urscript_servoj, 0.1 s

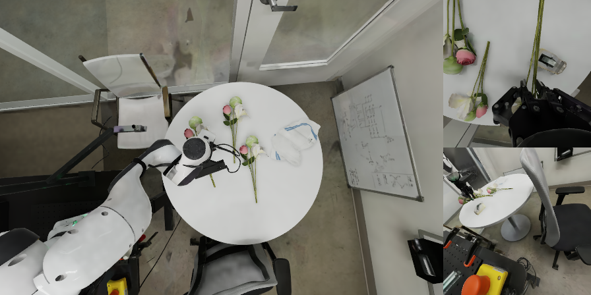R joints 15 47 17 -104 -22 147 -60, 534 331 99, -2 0 -100, -96 -26 2, 32. Camera 622 292 961, 0 7 -100, 100 -8 0
servoj([0.2584, 0.8208, 0.2891, -1.8172, -0.3880, 2.5645, -1.0517])
rq_move(163)

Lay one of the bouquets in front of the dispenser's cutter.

servoj([0.2300, 0.6637, 0.2700, -2.0609, -0.3884, 2.6750, -0.9491])
rq_move(255)
